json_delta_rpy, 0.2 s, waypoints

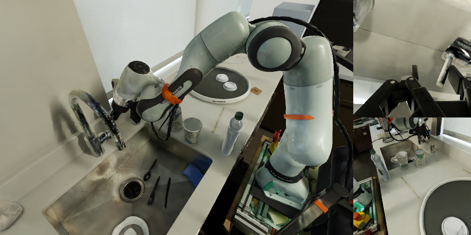R 710 269 272, 49 20 -85, -35 94 1, 47. Camera 138 558 824, 42 -59 -68, -81 -58 0

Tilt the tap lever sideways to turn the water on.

{"arm": {"position": {"x": -33.0, "y": -3.0, "z": 47.7}, "rotation": {"roll": -0.7, "pitch": -0.4, "yaw": 1.4}, "grip": 0.52}}
